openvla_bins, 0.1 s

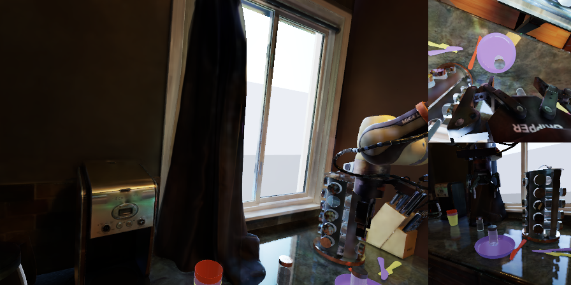R 447 270 676, -9 99 8, -68 0 -73, 88. Camera 525, 8 -99 -10

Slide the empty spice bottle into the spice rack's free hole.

129 132 129 128 128 128 255
